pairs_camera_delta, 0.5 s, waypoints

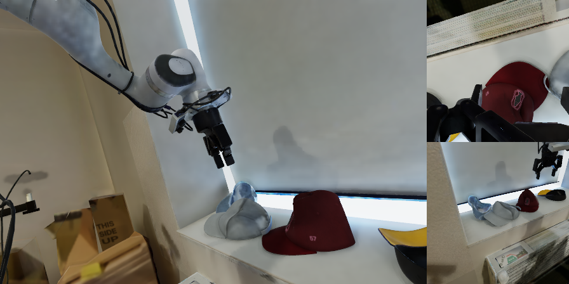R 34 67 576, 36 93 -10, -24 20 95, 87. Camera 323, -27 -96 3

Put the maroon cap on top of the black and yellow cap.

position x=+220 y=+25 z=+50 rotation rx=+5.0 ry=+32.8 rz=-11.3
